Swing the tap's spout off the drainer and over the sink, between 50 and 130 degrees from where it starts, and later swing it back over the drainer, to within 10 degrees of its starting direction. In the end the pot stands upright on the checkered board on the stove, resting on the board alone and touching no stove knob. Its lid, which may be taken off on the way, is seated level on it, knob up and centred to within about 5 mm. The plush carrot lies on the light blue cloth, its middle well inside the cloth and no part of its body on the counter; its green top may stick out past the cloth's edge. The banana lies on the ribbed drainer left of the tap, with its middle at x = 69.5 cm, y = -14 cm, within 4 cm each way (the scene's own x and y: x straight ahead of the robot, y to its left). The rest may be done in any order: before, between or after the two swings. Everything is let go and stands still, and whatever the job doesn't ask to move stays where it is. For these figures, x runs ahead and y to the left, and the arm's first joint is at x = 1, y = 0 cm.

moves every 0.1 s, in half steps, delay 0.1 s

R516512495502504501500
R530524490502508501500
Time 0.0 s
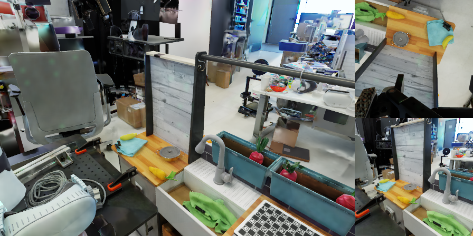C527 R430522464522597510418512556085e359456350

R553540485504516501500
R570552482506520500500
R582558477506524500500
R585562476506524500500
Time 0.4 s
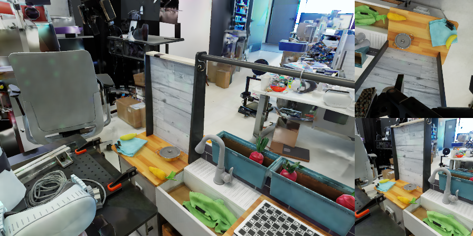C527 R436527462521597510422511561085e360456352

R585560476506524500500
R585558476507524498500
R585558474507526498500
R585558474507526498500
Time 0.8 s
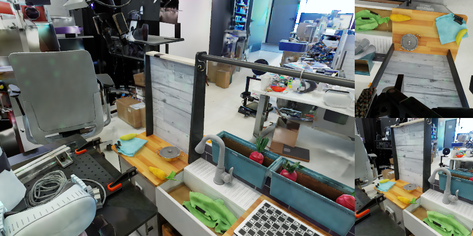C527 R447537458521597511429507570085e363455355

R585558474507526498495
R585560474507524498495
R585560476507524498500
R585560476505524497500
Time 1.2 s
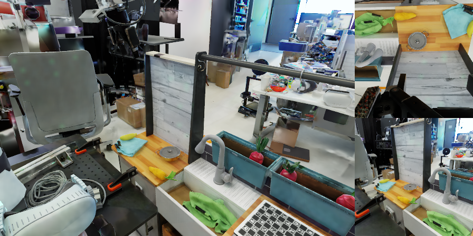C527 R458546455521597512438504578080e368454359

R585560476505526497500
R585558476504526499500
R585560476506524500500
R587560474506524500500
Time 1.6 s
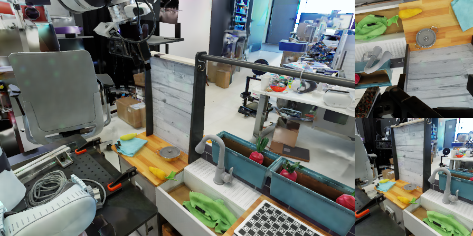C527 R469555451522597512447502585080e374454364

R589558477505524497500
R589558477504524499500
R590556479504524499500
R591554482506524500500
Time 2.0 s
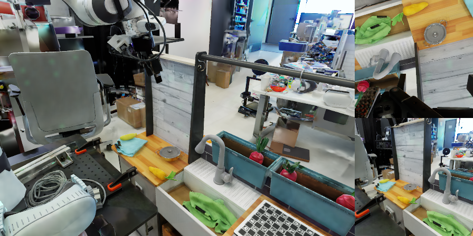C527 R480564447522597512457499590080e382455368

R596554481507526498500
R596556481506526500500
R595558483504524499500
R595558483504524499495
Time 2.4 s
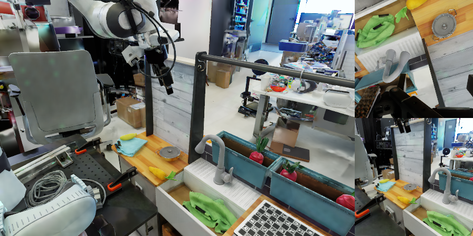C527 R491573443523597512468495595080e392457372

R597558484504524499495
R597558484504524499500
R598558482506524500500
R598558482506524500500
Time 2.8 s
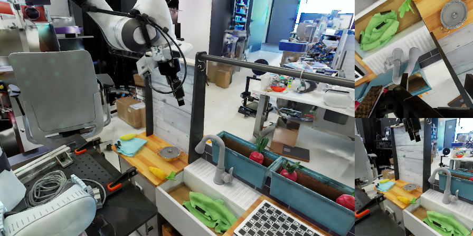C527 R502582439523597512479493598075e402460377

R596560481506526500500
R595560485508526500500
R594562487508526500500
R593562489508526500500
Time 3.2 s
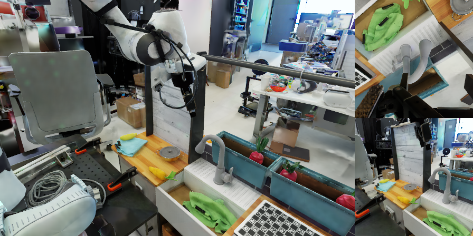C527 R513590435524596511490491599075e412466380

R588570492508524500500
R585576497508520500500
R580580499506518500500
R572586505506514500500
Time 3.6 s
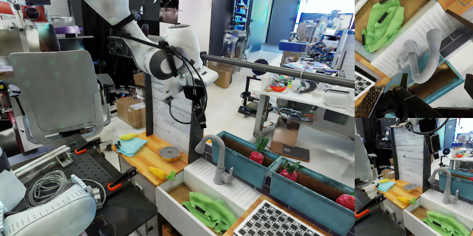C527 R523601433524596511500489599075e422473384

R564590511505510497500
R556594515505506497500
R550588515503504497500
R545582516
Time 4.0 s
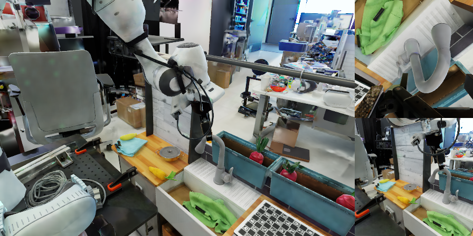C527 R529614433525596511504488599075e430482387

R542564513
R538550512
R533532510
R529520507
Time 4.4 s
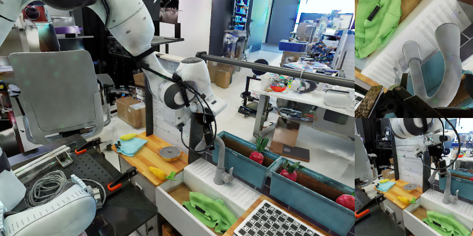C527 R532624435525596511503488599075e436490390

R517510491502496499500
R508502475500486500500
R499500454498472501500
R491498441495460503500
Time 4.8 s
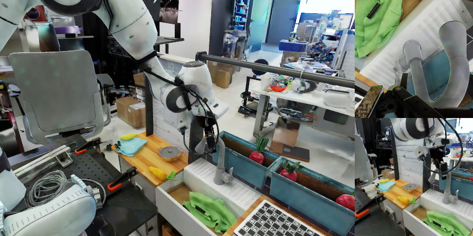C527 R534626434524596511500488599075e438492389

R488496436493450504500
R488492436489444503500
R493488439489442503500
R499486443487442502500
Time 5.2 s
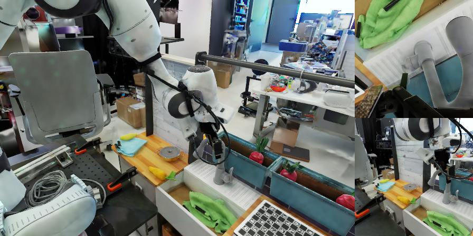C527 R535628425521597513478492597075e441492381

R507484450487440502500
R514484454487440502500
R522484463487444500500
R528486469489450501500
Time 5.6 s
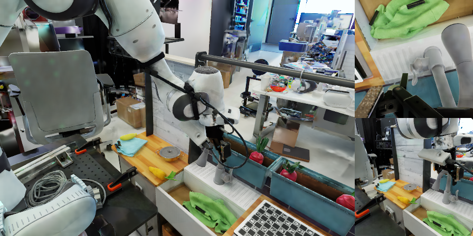C527 R536627418517598512452497588075e442491374

R530490476492458500500
R525496487494470500500
R524500491496474501500
R523502492496476501500
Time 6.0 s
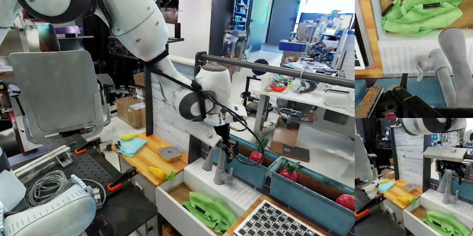C527 R538626415515598511436501577075e443492371

R526502491496476499500
R528500490496476499500
R529500488496476499500
R524500491498482499500
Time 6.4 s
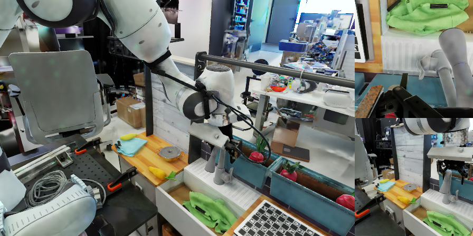C527 R540626414515598511428503570075e444493370

R519500493498488499500
R514500496499492502500
R511500497499494502500
R509498497
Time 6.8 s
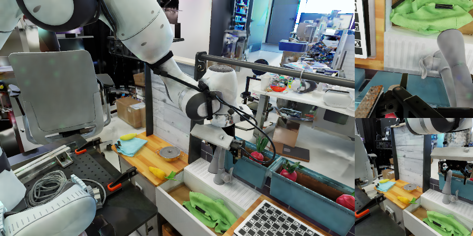C527 R542626413514598511425504566075e445494369

R509498497
R509498497
R507498498
R504500499
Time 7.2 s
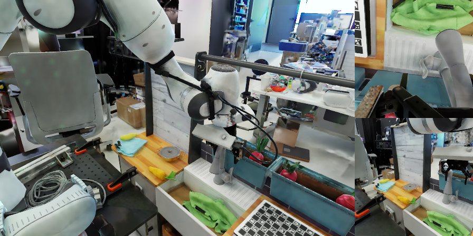C527 R543626413514598511424503565075e446495368

hold
hold
hold
hold
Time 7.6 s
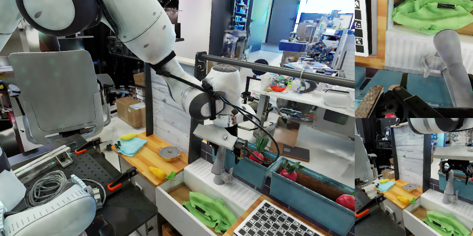C527 R543626413514598511424503565075e446495368

hold
R485476493
R475450486
R460424479
R446404471
R430398470
R416400474
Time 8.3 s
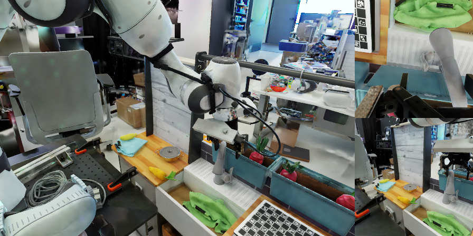C527 R543618412515598512424504565075e443490366

R397424494499504504500
R384446510499506504500
R376468523499508504500
R375482531499510502500
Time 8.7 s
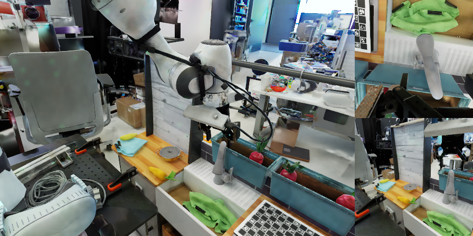C527 R533609412513599511423504564075e435480365

R381486535500512500500
R384486536502514501500
R388486537502514499500
R393484536501516498500
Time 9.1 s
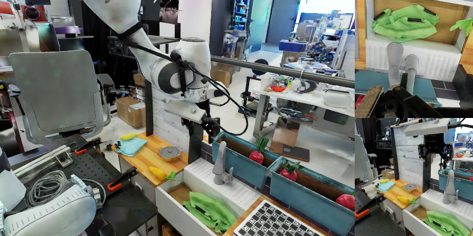C527 R518609419511599510424502565075e429475369

R395486537501516498495
R397488537501516498495
R400490539501514498500
R405494538501514496500
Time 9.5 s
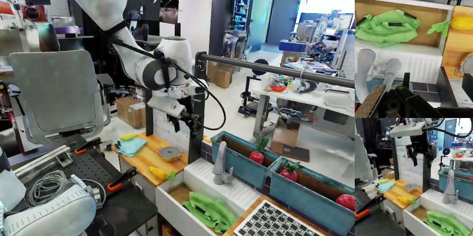C527 R504609427510599509426501567070e423471372

R409496539501514496500
R413500538499514496500
R417502537499514496500
R421504541499514496500
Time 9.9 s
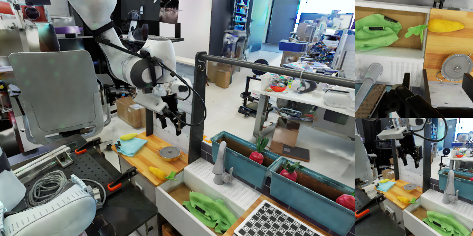C527 R491611437509599509428500569070e419469376

R424504542499514496500
R426506544499514496500
R428508545499514496500
R429510547501514496500
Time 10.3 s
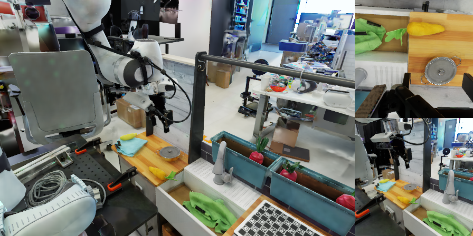C527 R480613446509599508430501571070e417469382

R431512548501514496500
R432516550501514496500
R434520553503514497500
R435524555503512497500
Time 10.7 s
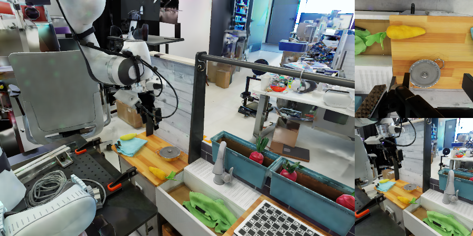C527 R469616455509599506432502574070e414469387

R439526557503512497500
R442528560502512499500
R447528563502514499500
R452530569502514499500
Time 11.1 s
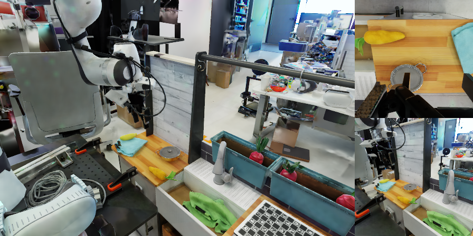C527 R458619464509599506434501575070e412471393

R456532570502514499500
R457536573502512499500
R461538574502512499500
R463540574501512498500
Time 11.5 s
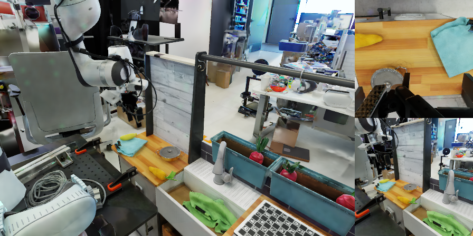C527 R449624475508599506437500578070e411474401

R465542575501512498496
R466544575501512498500
R468546576499512498500
R473546575499514498500
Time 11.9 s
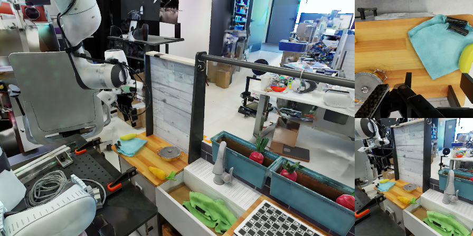C527 R441629486507600507439499579066e410480409

R474546578499514498500
R478544573499512498500
R487534555499510498500
R492530548499510498500
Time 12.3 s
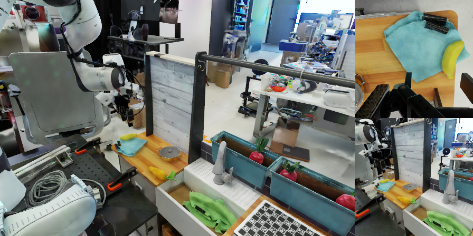C527 R435635497507600506441499581066e409487417

R494526540499512498500
R495522536499512498500
R494518532499510498500
R495514524499510498500
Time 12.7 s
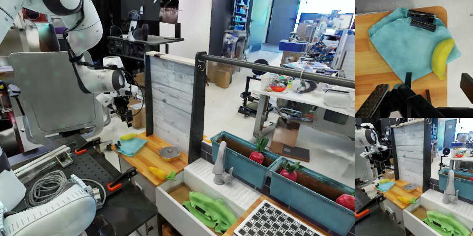C527 R433639503507600506442499582066e408492421

R498512520499510498500
R499510516499510498500
R500508515498508499500
R498508514498508499500
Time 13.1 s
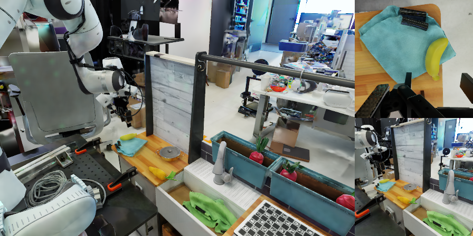C527 R432641507507600506443499582066e408494423

R495508515498510499500
R496506511498510499500
R496504507500508500500
R499502504500508500500
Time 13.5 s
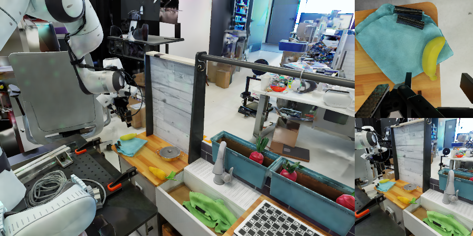C527 R431642509508600505443500582066e408496424

R500500500500508500500
R502500501500508500500
R501500498500508500500
R502500499499506498500
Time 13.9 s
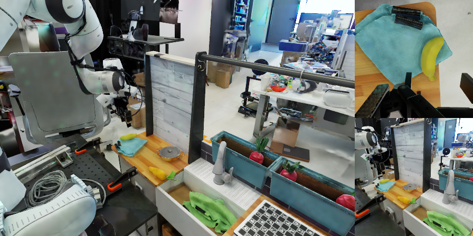C527 R431642509507600505444500583066e407497425

hold
hold
hold
hold
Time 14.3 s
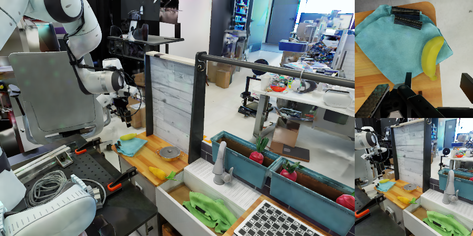C527 R431643509508600505446500584066e406497425

hold
hold
hold
hold
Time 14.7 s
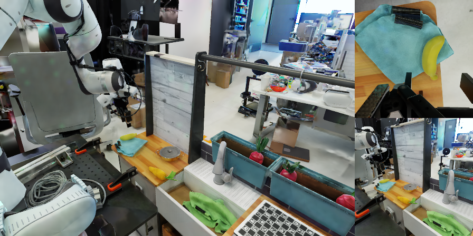C527 R431643509509600505446501584066e406497426

hold
R498508499
R500518500499500502500
R501548502499502502500
R503570505
R504570507
R505572512
R505564516
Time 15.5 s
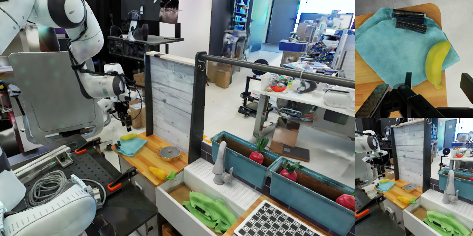C527 R431650507508600502447502585066e407501428

R504556520507500498500
R504548520507500498500
R503540518507500498500
R504534516
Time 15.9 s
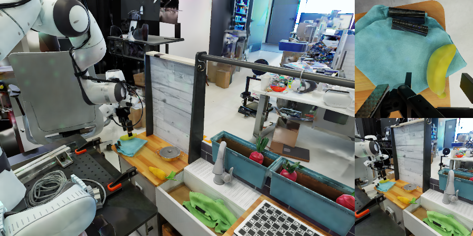C527 R432657508508600503447502585066e407507430

R504530514
R504528514
R504528514
R504530514
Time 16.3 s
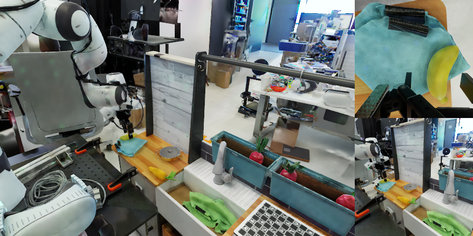C527 R432660508508600503447502585066e407510431

R502524513
R501518511
R501514511
R501510511
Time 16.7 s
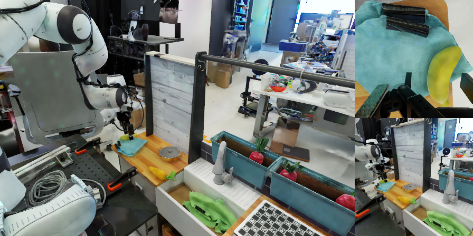C527 R432662509508600503447502585066e408512432

R501508511
R501508511
R500508506
R501506504
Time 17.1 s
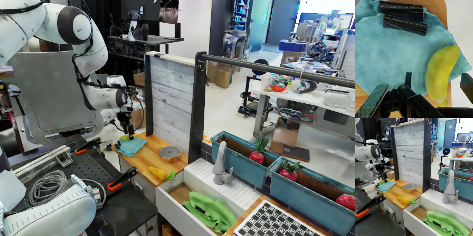C527 R432663510508600504447501585066e408513432

R499504502
hold
hold
hold
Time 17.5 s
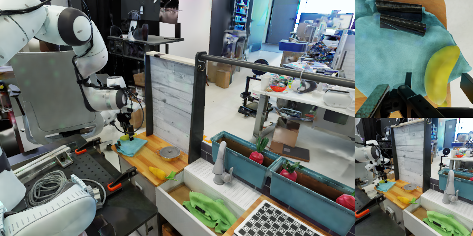C527 R432664510508600505447500585066e407514432

hold
R501498498498500499460
R501498498498500499460
R501498498498500499460
R501498498498500499460
